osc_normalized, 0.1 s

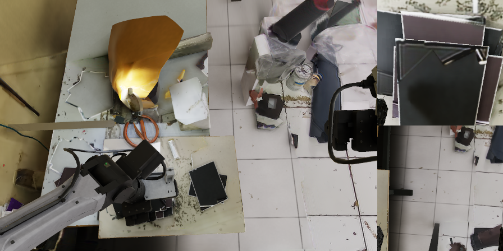R 271 -348 305, 46 3 -89, 1 -100 -2, 94. L 202 76 58, 1 -15 -99, -99 -16 1, 94. Camera 74 -30 799, 40 -2 -92, -4 -100 0

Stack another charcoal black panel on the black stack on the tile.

[0.000, 0.000, 0.000, 0.000, 0.000, 0.000, -1.00, 0.000, 0.000, -0.007, 0.000, 0.000, 0.000, -1.00]
